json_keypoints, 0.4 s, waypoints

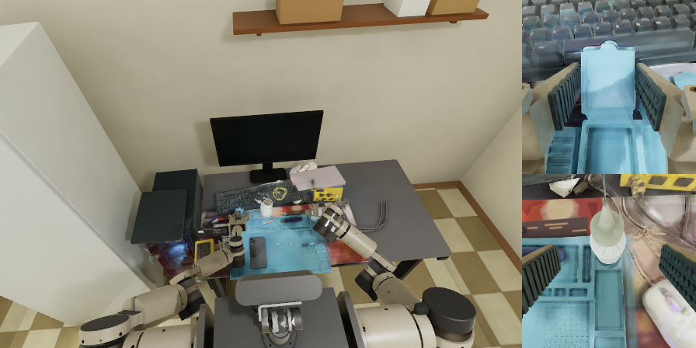R 585 -272 89, 52 0 -85, -2 -100 0, 75. L 659 114 28, 81 -2 -58, -3 -100 -1, 41. Camera -122 31 1206, 66 -3 -75, -8 -100 -3
{"right": {"points": [522.5, -271.7, 191.5, 586.1, -224.7, 89.4, 584.5, -319.7, 89.0]}, "left": {"points": [561.3, 116.1, 98.4, 658.0, 83.2, 28.3, 659.7, 144.4, 28.6]}}

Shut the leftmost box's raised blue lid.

{"right": {"points": [522.7, -271.1, 191.4, 586.6, -224.4, 89.3, 584.1, -319.9, 88.8]}, "left": {"points": [550.8, 116.2, 110.0, 647.4, 84.3, 39.7, 648.8, 144.2, 39.9]}}
